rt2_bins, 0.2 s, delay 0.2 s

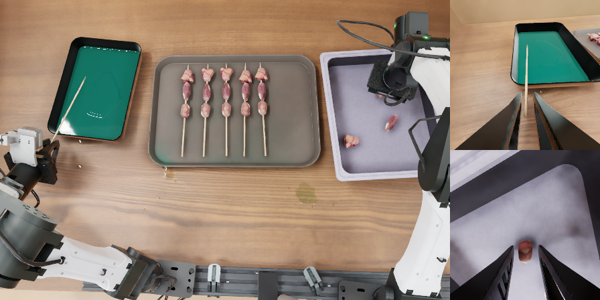R 486 -250 20, 17 -4 -98, -26 -96 -1, 38. L 261 519 54, 84 -7 -54, -8 -100 0, 19. Camera 32 53 880, 29 7 -95, 11 -99 -4

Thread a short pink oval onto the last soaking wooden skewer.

0 128 128 128 128 128 128 226 128 128 128 127 128 128 255
